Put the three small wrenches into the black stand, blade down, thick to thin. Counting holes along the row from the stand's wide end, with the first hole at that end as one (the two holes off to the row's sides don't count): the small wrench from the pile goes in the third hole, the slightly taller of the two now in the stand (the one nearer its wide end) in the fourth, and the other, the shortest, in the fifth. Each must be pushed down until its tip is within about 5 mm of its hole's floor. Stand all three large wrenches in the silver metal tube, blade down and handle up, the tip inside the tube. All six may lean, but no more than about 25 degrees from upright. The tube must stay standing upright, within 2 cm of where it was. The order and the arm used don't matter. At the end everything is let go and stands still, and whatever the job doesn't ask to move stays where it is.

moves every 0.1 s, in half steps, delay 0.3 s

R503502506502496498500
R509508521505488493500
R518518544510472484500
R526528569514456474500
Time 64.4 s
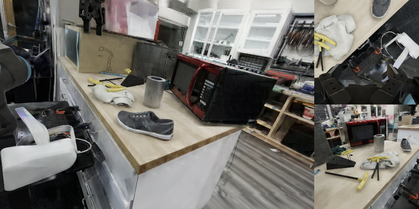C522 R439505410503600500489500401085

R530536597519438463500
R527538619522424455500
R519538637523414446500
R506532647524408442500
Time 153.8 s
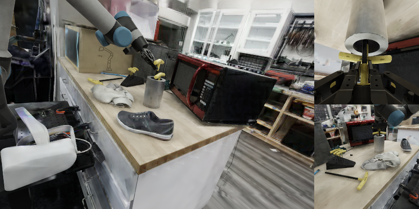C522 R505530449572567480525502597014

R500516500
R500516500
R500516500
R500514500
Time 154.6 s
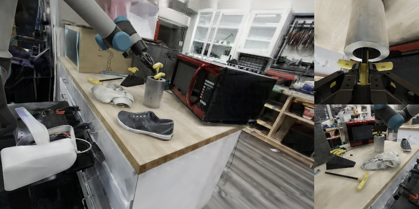C522 R505535449572567480525502597014

R498510500
R500510500
R500510500
R500510500
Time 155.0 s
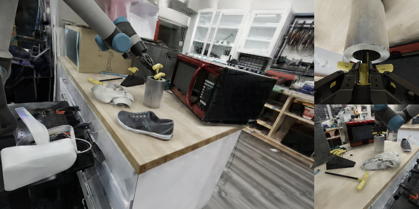C522 R504536449572567480525502597014

R500510500
R500510500
R500510500
R500508500
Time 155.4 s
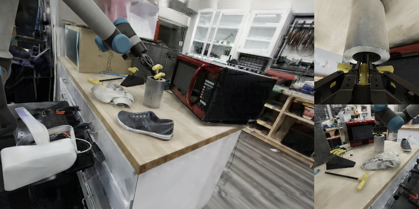C522 R504537449572567480525502597014

R500506500
R500504500
hold
hold
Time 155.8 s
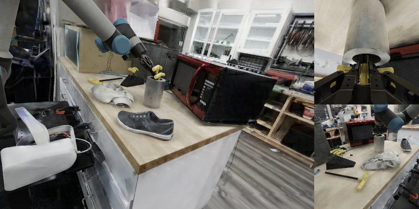C522 R504538449572567480525502597014

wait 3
R500500500500500500514
R500500500500500500509
R500500500500500500509
R500500500500500500509
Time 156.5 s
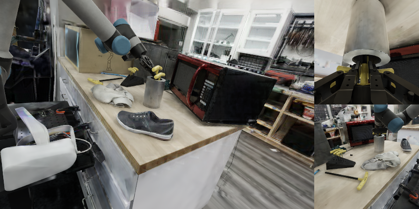C522 R504538449571567480525502597014

R496496501
R494492503
R484480504
R475466508
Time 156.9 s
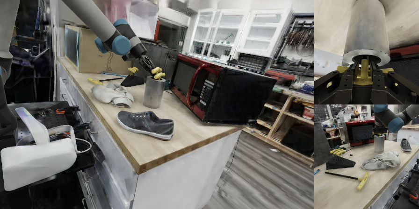C522 R504538449571567480525502597023

R459442512500500500506
R448422515500500500506
R434400519500500500506
R424384521500500500506
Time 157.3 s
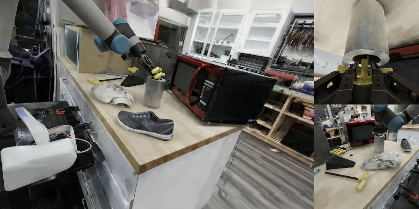C522 R502536449571567480525502597023

R430392518
R440404517
R457432510
R473454506
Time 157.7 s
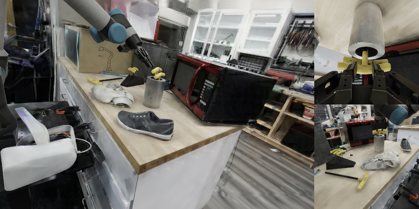C522 R493524452571568480525503597029

R486470504
R492480501
R496486501
R498490500
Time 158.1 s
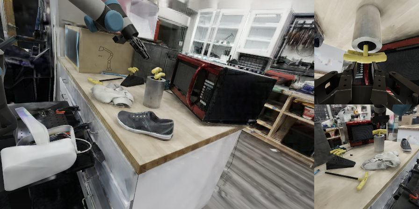C522 R489519453571568480525503597029

R500494500
hold
hold
hold
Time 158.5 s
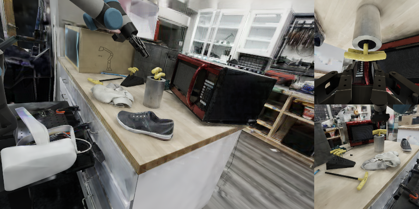C522 R489517453571568480525502597029

hold
R500504502
R499508506504502499500
R496514513510504499500
R491522521518508497500
R484532532524510499500
R478542542532514500500
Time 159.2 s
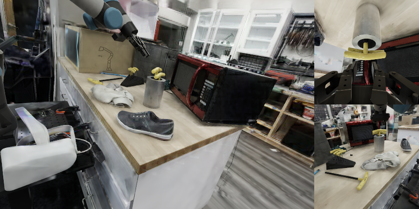C522 R489516453571567480526501597029

R471552551538516499500
R464558560546518500500
R459566568553522501500
R452572573557524502500
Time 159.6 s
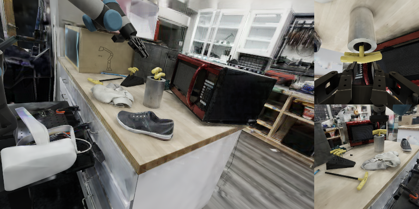C522 R487520458571569485531488594029

R447576580561526506500
R439580583566530509500
R431582586570532510500
R424584589573534514500
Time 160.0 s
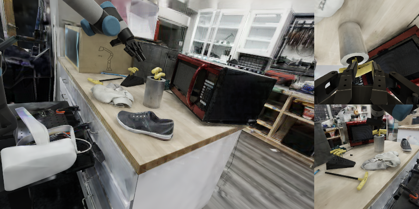C522 R482527467570571495540467586029

R418586590575536518500
R412586591575536520500
R406586590578538523500
R399584587577538528500
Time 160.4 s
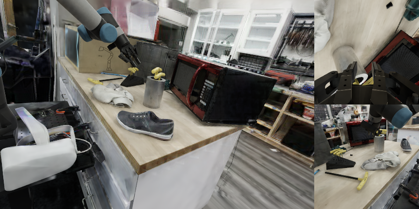C522 R473536477567574508552445566029

R395584583577540532500
R390582580576540536500
R386578577572540540500
R383576573571540543500
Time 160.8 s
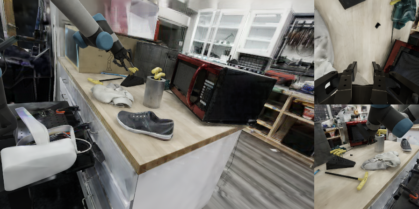C522 R464544487563575520565435540029

R382572569567540545500
R382568563563538546500
R381564557559538548500
R384560551555536549500
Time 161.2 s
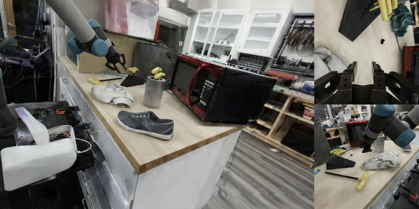C522 R451553496556576534579439508029

R385556544551534549500
R390552538547532548500
R394548533543530546500
R401544528537526545500
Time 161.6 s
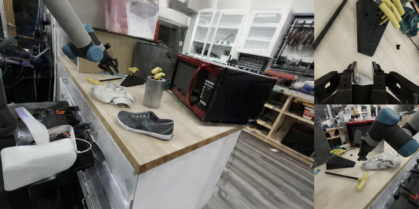C522 R437559503547576545588457481029

R408538523532524542500
R418534520528520539500
R427530514523518533500
R437526511518516530500
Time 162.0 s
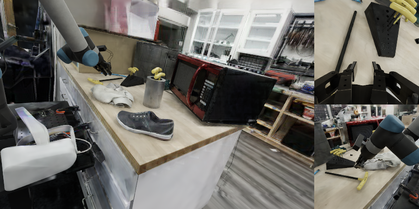C522 R424564508538575554591481463029

R449522507514512524500
R462518503510508517500
R474514502506506511500
R484512500503502508500
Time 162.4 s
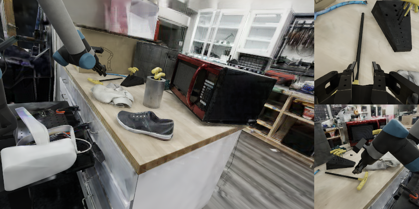C522 R417566510533574558590494456029

R490510499
R494510499
R495508497
R497508496
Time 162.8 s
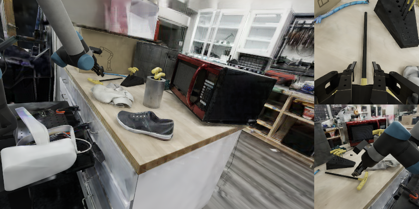C522 R415567510531574560589500454029

R498506498
R500504498
hold
hold
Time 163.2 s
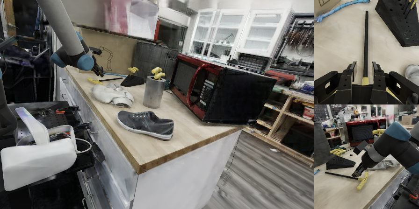C522 R414568510530574560589500454029

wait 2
R505516505
R512550512
R514568516
R512560516
R510542513
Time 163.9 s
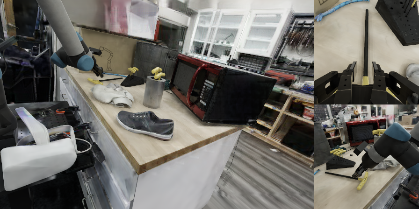C522 R414570510530575559589500454029

R505524509
R503510506
R503504504
hold
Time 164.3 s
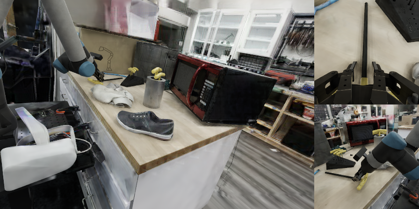C522 R415577511530575559589500454029

hold
hold
hold
hold
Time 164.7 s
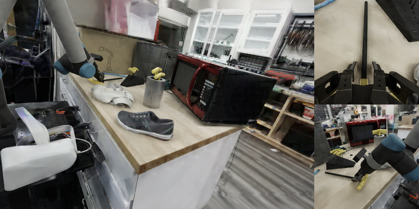C522 R416577512530574560589500454029

R498498500500502500471
R498498500500502500471
R498498500500502500471
hold
R496492499500500500485
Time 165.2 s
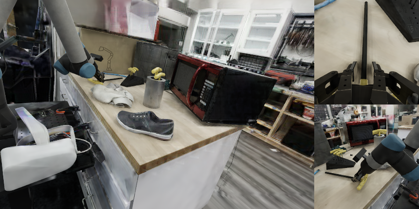C522 R416577512530574559589500454022

R496492499500500500490
R496486499500500500490
R496480499500500498490
R503460494497498496490
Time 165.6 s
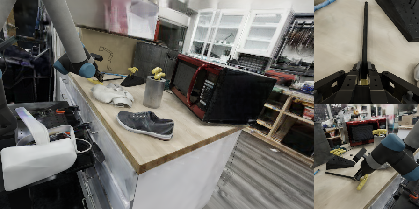C522 R416577512531575559589500454011

R509442491493494495490
R525414476485488492490
R540392466478480487490
R558372451468472484490
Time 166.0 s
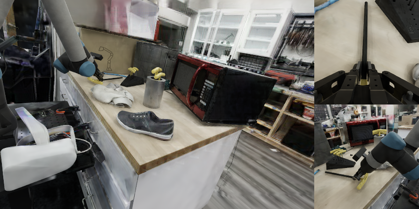C522 R415575511531575559589499454011

R571360442461466479490
R580352434456462478490
R563384447467470482490
R565382442465470481490
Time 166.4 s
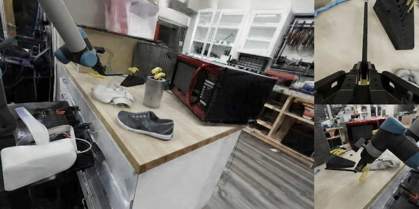C522 R421562507530579553592490463011

R568380440463468481490
R576368435458466478490
R583358430454462476490
R565386444465470483490
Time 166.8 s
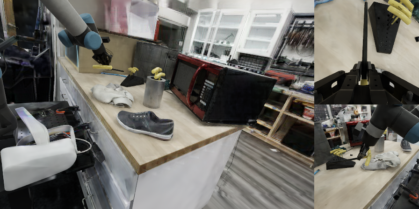C522 R430546499530586542595477480011

R567382442465470481490
R569378442463468481490
R576368435458466478490
R583358430454462476490
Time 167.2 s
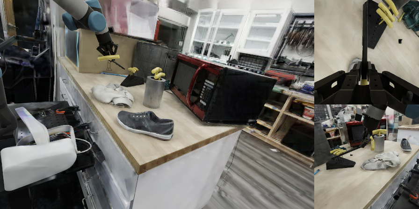C522 R439532492532589532594467498011

R565386444465470481490
R567384442463470481490
R569388442463468481490
R576384435459464480490
